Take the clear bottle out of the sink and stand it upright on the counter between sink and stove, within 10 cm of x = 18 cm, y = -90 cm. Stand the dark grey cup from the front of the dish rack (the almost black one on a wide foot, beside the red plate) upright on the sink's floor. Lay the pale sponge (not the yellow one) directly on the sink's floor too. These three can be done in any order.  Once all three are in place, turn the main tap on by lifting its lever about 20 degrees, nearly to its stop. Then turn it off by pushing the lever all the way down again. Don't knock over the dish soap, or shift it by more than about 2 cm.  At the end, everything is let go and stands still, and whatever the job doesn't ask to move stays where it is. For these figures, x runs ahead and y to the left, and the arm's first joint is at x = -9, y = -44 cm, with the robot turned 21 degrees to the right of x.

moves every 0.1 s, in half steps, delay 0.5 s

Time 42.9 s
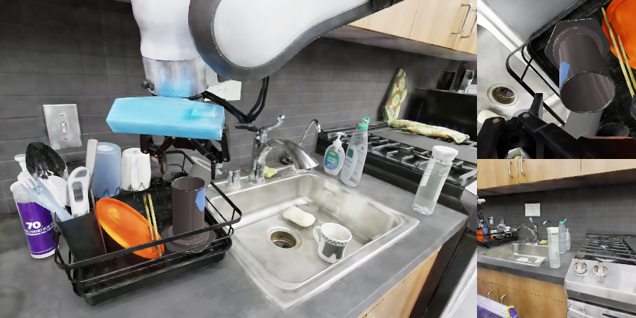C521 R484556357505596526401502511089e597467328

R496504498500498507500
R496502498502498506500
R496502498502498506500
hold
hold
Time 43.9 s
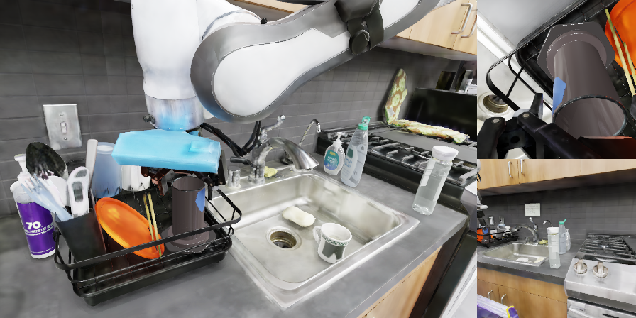C521 R482566359503597525400501510089e595469330

hold
hold
hold
R497502499498500501460
R497502499498500501460
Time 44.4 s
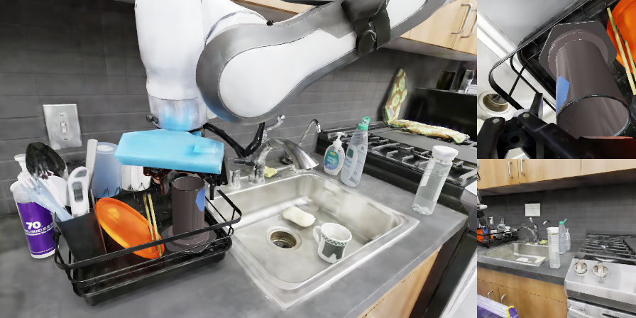C521 R483565359503596526400500510089e596468330

R499502498498500501460
R499502498498500501460
R499502498499500498460
R499502496499500498460
R499502496499500498460
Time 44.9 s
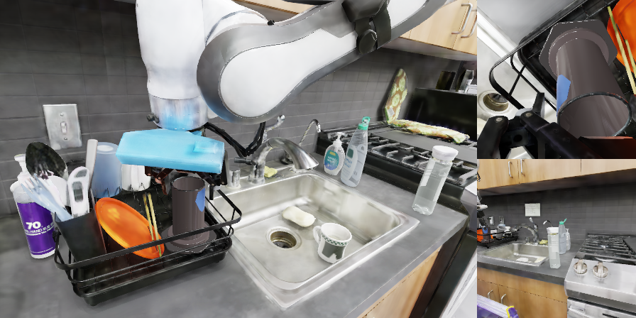C521 R483565359502597526400500510076e596468330

R499502496499500498460
hold
hold
hold
hold
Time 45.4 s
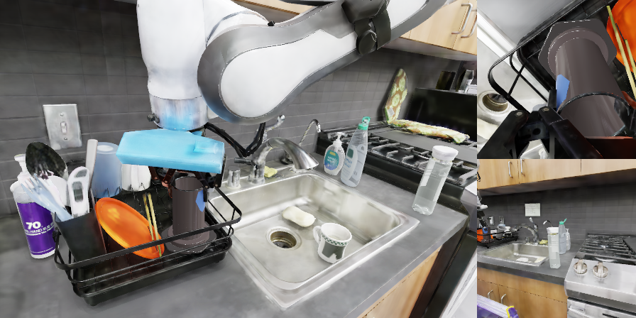C521 R483566359502597526400500510063e596468330

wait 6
R502470496
R504440492
R501404490501500504490
R498376494501500509490
R497358502504500517490
R497352509507500522490
R507344522508502531490
R517338532509502535490
